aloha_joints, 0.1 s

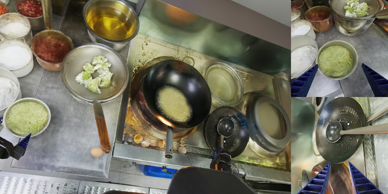R joints 28 -26 -14 -140 -1 57 23, 307 -459 127, 68 -47 -56, -62 3 -78, 42. L joints 53 42 45 -125 109 48 146, 244 421 187, 77 -29 -57, -36 -93 -1, 103. Camera 112 224 963, 40 -28 -87, 10 -93 35
[0.919, 0.738, 0.785, -2.183, 1.900, 0.830, 2.540, 1.00, 0.488, -0.447, -0.239, -2.441, -0.014, 0.998, 0.405, 0.41]

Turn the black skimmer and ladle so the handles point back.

[0.919, 0.738, 0.785, -2.183, 1.900, 0.830, 2.540, 1.00, 0.275, -0.326, -0.222, -2.430, 0.063, 1.282, 0.524, 0.40]
